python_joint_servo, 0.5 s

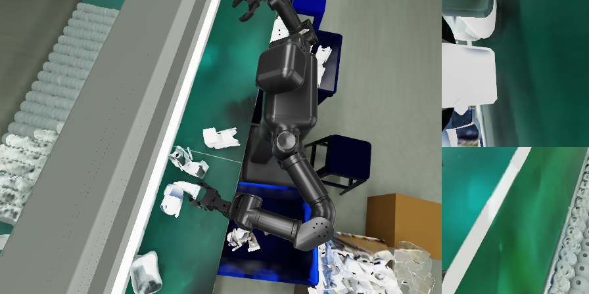R joints 29 -35 -75 -123 -9 50 92, 266 -556 614, 73 36 -58, 46 -89 2, 94. L joints 94 58 75 -133 -114 -16 12, 350 408 496, 74 -31 -60, 43 90 6, 61. Camera 208 513 1602, 4 -29 -96, -99 -12 0
right.servo_j([0.501, -0.607, -1.309, -2.140, -0.150, 0.865, 1.611])
right.gripper.move(0.094)
left.servo_j([1.648, 1.005, 1.318, -2.326, -1.987, -0.273, 0.207])
left.gripper.move(0.061)

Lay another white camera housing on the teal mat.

left.servo_j([1.632, 1.115, 1.353, -2.275, -2.161, -0.357, 0.372])
left.gripper.move(0.020)
